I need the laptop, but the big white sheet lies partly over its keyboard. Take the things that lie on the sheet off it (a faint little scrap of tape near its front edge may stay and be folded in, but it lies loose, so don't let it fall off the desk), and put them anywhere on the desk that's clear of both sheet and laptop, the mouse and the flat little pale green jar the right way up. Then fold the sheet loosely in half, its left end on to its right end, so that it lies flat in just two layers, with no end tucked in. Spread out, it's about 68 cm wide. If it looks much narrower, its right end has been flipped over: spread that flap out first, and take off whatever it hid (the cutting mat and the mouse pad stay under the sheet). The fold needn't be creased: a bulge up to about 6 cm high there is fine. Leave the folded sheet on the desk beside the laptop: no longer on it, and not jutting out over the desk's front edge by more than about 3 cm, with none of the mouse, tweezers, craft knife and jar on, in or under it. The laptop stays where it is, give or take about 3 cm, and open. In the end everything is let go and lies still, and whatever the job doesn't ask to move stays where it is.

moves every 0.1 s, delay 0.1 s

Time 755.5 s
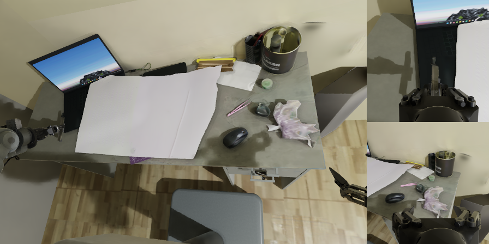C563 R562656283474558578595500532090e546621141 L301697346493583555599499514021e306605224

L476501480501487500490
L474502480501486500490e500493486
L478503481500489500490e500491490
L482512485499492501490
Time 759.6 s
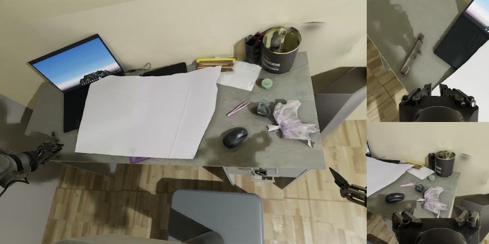C563 R562656283474558578595500532090e546621141 L313696323492584553565464567020e309597204

L529498490503489488500e503491491
L522500491501494493500
L523502492502493492500
L530503490503489488500
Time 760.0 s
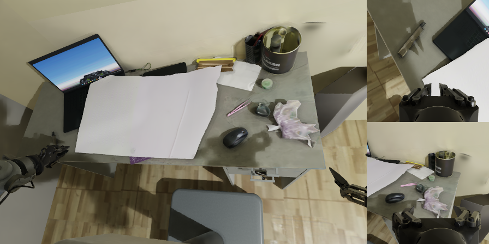C563 R562656283474558578595500532090e546621141 L322696321496583556549453573020e310595201

L523502492501494492500
L524502494502494492500
L527503494503490489500
L523504492502493492500
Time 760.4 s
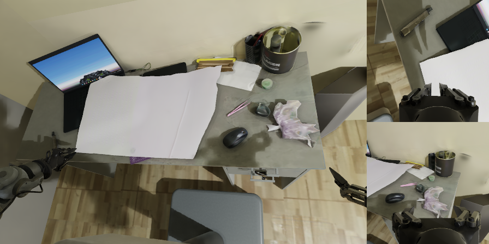C563 R562656283474558578595500532090e546621141 L333697318501582558532445577020e310595198

L519503495502494494500
L519504496502494493500e501510493
L519504496501495493500e501513492
L515502497501495494500
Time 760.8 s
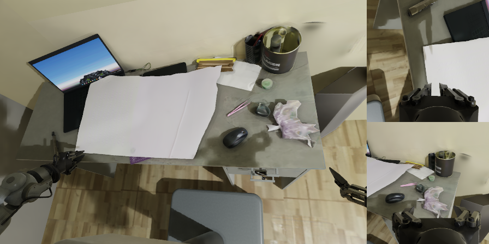C563 R562656283474558578595500532090e546621141 L340699316504580560520441578020e311597196

L511501498501497496500
L508501499501497497500
L507501499501497497500e502514492
L508501499501498497500e503517489
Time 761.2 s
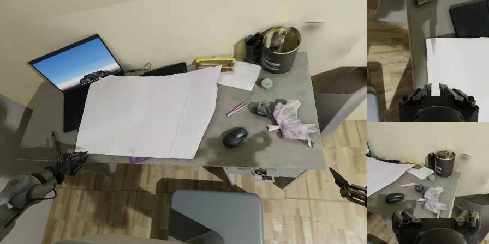C563 R562656283474558578595500532090e546621141 L344700315505580560513440579020e311599195

L507500500501498498500
L506500500501498498500
L506501499501498498500
L505501499501498498500e505517489
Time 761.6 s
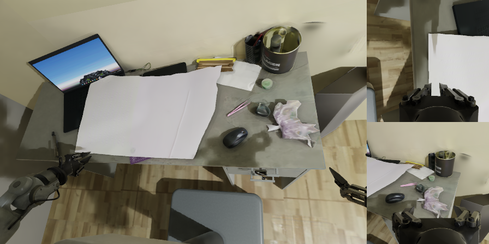C563 R562656283474558578595500532090e546621141 L346700315505579561509438578020e312604193

L504500499e504517489
L503499501
L501499501
hold
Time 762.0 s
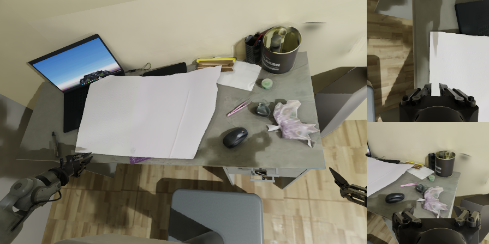C563 R562656283474558578595500532090e546621141 L347701314506579562508438578020e312607191

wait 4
L501507503
L501514506
L500515505
L499510503e501515499
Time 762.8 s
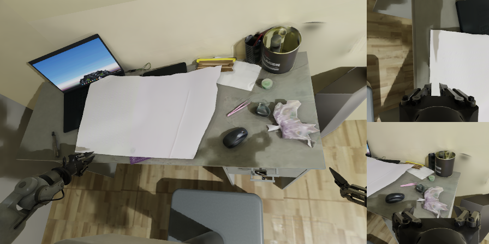C563 R562656283474558578595500532090e546621141 L347704316506578562508438578020e312608194

L499508503e503519496
L500507505
L500506504
L499504503e503512497
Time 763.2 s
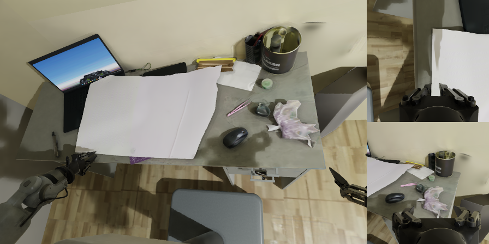C563 R562656283474558578595500532090e546621141 L348707318506578562508438578020e312613194

L499504503e504517495
L500504503
L500505503
L500505504
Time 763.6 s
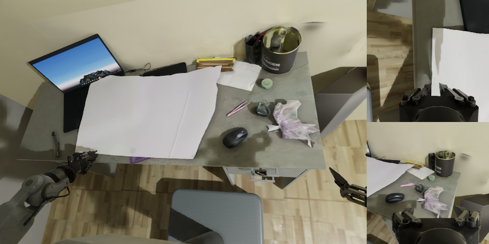C563 R562656283474558578595500532090e546621141 L348709319506578562508438578020e313617194

L499503503e505516495
Le506516492
hold
hold
